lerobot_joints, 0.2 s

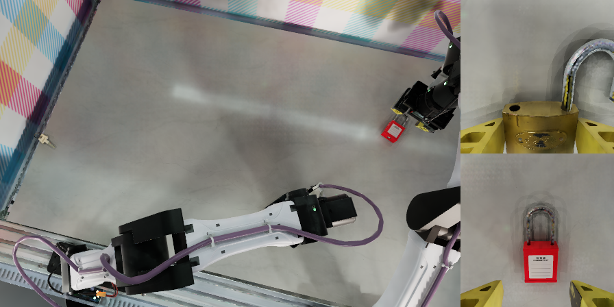R joints -4 150 151 -84 3 21, 517 -350 78, 11 -5 -99, -42 -91 0, 46. L joints -64 134 107 -59 -2 -22, 209 -110 16, 6 -4 -100, -67 -74 -1, 47. Camera 142 16 748, 26 6 -96, 23 -97 1
{"right_j1.pos": -4.2, "right_j2.pos": 149.7, "right_j3.pos": 150.7, "right_j4.pos": -84.2, "right_j5.pos": 3.0, "right_j6.pos": 21.1, "right_grip.pos": 50, "left_j1.pos": -64.1, "left_j2.pos": 133.6, "left_j3.pos": 107.3, "left_j4.pos": -59.4, "left_j5.pos": -2.4, "left_j6.pos": -21.5, "left_grip.pos": 51}

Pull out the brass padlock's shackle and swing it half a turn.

{"right_j1.pos": -4.2, "right_j2.pos": 149.7, "right_j3.pos": 150.7, "right_j4.pos": -84.2, "right_j5.pos": 3.0, "right_j6.pos": 21.1, "right_grip.pos": 49, "left_j1.pos": -64.1, "left_j2.pos": 133.6, "left_j3.pos": 107.3, "left_j4.pos": -59.4, "left_j5.pos": -2.4, "left_j6.pos": -21.5, "left_grip.pos": 67}
